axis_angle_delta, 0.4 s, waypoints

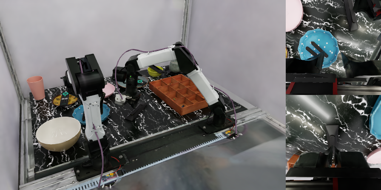R 278 39 56, -8 14 -99, 78 63 2, 3. L 297 226 82, 25 -66 -71, -93 -37 2, 61. Camera -633 421 705, 78 -37 -51, -44 -90 0

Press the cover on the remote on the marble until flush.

right position: -1.7 1.8 0.0; rotation: -0.28 0.21 -0.94 2.2; gripper: 0.4
left position: 0.0 0.0 0.0; rotation: 0.31 0.76 -0.57 0.1; gripper: 6.2
